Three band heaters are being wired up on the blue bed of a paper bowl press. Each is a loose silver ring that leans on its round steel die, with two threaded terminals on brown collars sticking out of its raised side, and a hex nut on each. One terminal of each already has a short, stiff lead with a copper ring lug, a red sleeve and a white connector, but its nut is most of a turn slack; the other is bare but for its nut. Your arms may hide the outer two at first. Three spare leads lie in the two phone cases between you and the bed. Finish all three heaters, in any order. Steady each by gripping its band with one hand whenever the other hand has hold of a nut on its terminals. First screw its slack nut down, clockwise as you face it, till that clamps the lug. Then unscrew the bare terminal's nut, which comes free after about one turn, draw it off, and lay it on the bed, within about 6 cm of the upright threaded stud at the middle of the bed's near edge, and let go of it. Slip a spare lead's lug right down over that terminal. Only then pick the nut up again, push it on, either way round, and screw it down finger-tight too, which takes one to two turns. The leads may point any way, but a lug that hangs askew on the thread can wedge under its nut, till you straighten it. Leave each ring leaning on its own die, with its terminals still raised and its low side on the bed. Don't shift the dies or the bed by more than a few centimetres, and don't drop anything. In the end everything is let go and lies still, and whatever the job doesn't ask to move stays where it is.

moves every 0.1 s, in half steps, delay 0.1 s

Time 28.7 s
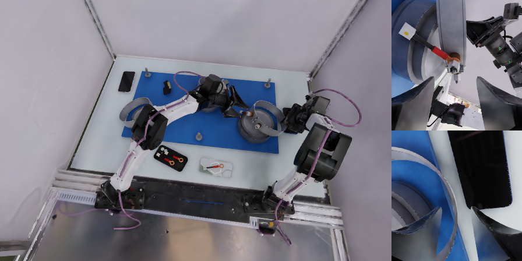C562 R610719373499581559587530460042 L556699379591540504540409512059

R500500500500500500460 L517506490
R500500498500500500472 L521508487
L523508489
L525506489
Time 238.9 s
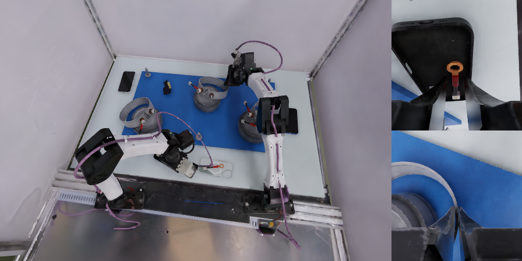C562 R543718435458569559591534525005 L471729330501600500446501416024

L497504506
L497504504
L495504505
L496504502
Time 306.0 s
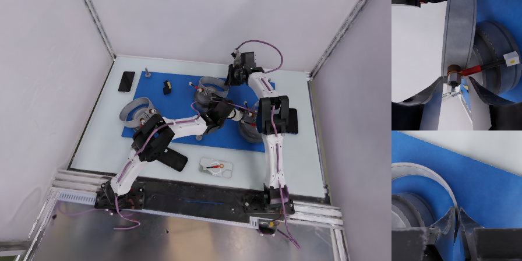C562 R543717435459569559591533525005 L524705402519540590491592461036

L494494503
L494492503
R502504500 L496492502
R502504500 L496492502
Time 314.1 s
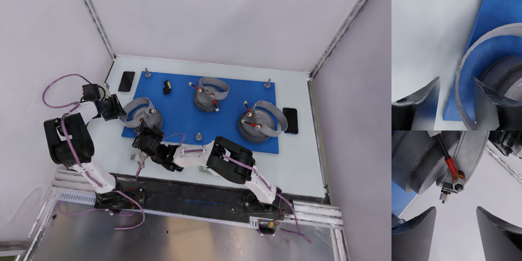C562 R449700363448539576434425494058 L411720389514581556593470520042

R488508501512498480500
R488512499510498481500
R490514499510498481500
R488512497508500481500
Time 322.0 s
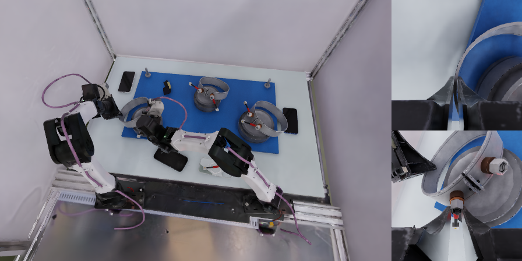C562 R443704369454541579579560515016 L410719389514581557593470520005

R501488494451532582490
R502488496451532582490
R503488496451534582490
R503488496451532580490
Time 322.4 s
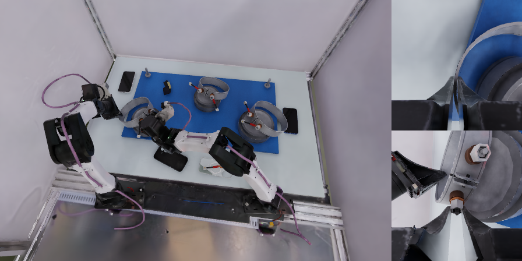C562 R443704369454541579556582491016 L410719389514581557593470520005

R505488495451532580490
R505488495453532580490
R510490497458530571490
R514494500463526563490
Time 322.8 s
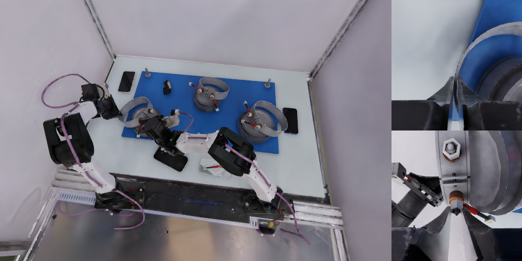C562 R443704369453540579521591466016 L409719389513581557593470520005

R514494502473518546490
R512494501483512528490
R512494501490506515490
R512496501495502509490
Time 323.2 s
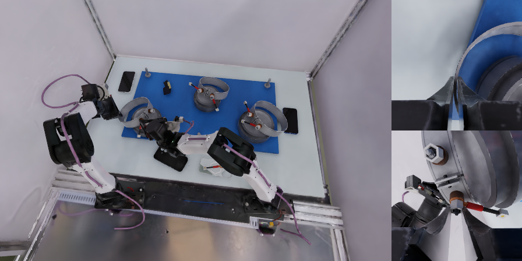C562 R443704369452541578503589455016 L410720389514582556593470521005

R512496501497502506490
R512496501
R512496501
R510494499
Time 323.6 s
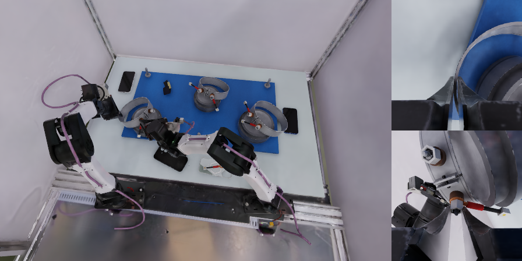C562 R443704369451540578499589454016 L410720389514582556593470521005

R510496499
R508496501
R508496503
R506496503 L498500504
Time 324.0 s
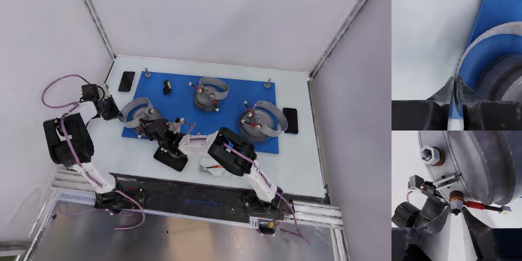C562 R444704369450540577499589454016 L410720388515582556593469521005

R506496503 L497500504
R505496505 L497500504
R505496505 L495498505
R503496506 L495498505
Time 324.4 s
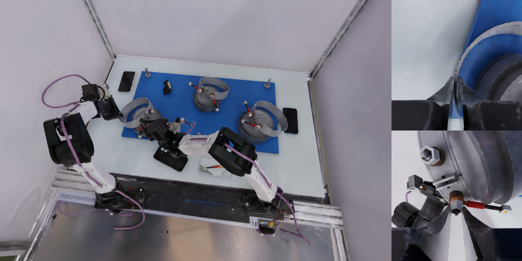C562 R444704368451541577500588453016 L411720388515582555593469520005

R503498506 L495500505
R503496506 L495500505
R503496506 L495498505
R503496506 L495498505
R503496506 L495500505
R503496506502502500540 L495498505
R503498506502502500540 L497500504
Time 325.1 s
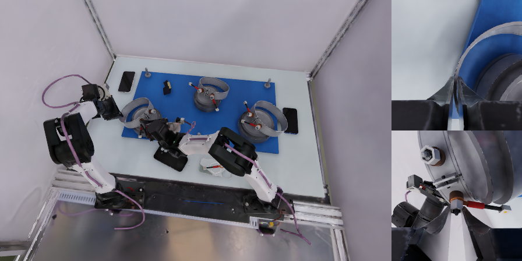C562 R444704368451541577501588453018 L411720388515582555593469520005

R500496500502502500539 L497498504
R490492487502496502507 L496500502
R487490473504490498500 L496498502
R490488467507486491500
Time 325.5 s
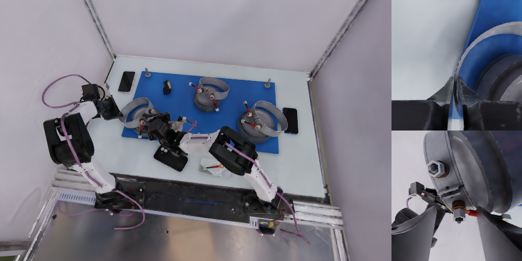C562 R447704371455541579501589454058 L411720389515582556593469519005

R493484461514480480500
R495482456520474469500
R489486461539460441500
R486494467554448413500
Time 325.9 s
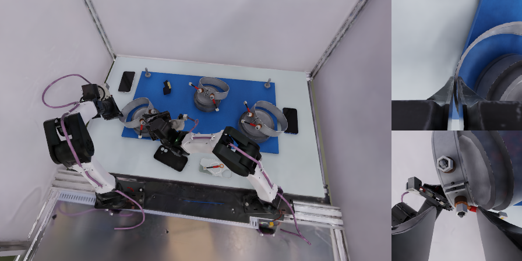C562 R449701369455541579516591463058 L411720389515582556593469519005

R483502472566438391500
R477500477572432381500
R474488481576428378500
R473488479578428376500
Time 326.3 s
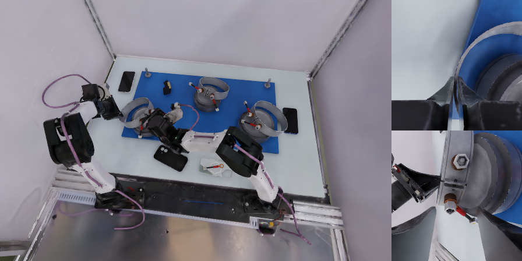C562 R450701369455541580567574500058 L411720389515582556593469519005

R473500475577426372500
R475512475577428370500
R475520479577428368500
R476532483577430366500
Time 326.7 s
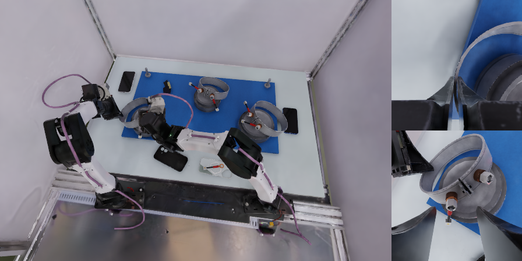C562 R449695368453538580588518543058 L411720389515582556593469519005

R478544485576430364500
R478548485576430362500
R476542485576430364500
R470532485577430368500
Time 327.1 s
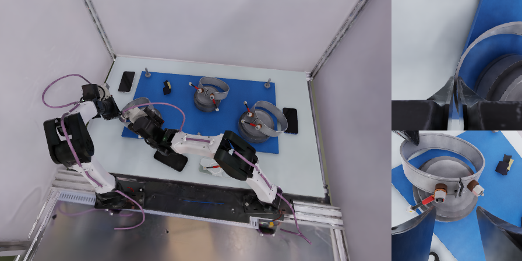C562 R450697367454540579553440560058 L410720389515582556593469519005

R466524486577430370500
R464522486577428372500
R462520486578428374500
R462524486578428374500
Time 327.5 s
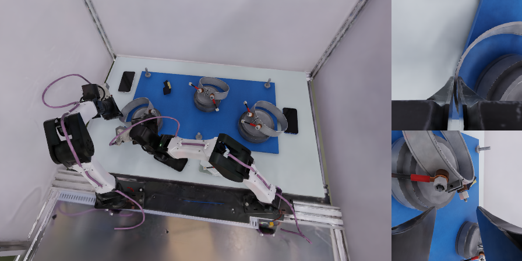C562 R450696367455541579495410543058 L410720389515581556593469519005

R461540478564440396500
R458552471550450415500
R459552475539458435500
R462548482532464446500
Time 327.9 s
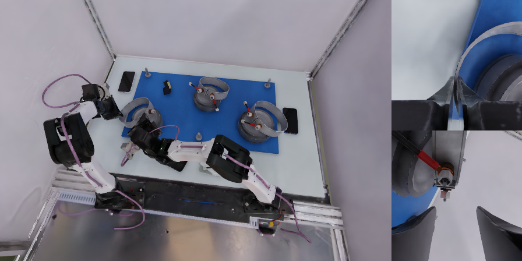C562 R449696367455540580446417512058 L410720389515581556593470519005

R465546490527468454500
R463548492524470461500
R465552490517476470500
R467556494510480479500
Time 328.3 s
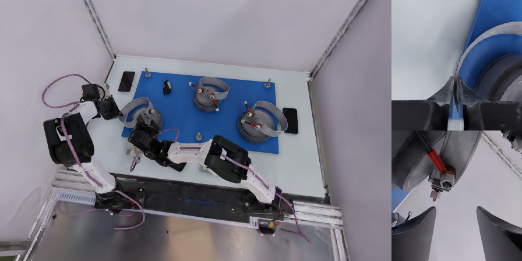C562 R447696367454539580428430493058 L410720389515581556593470519005

R469558496505484487500
R471554497501488494500
R469552498498490498500
R469548494496490500500
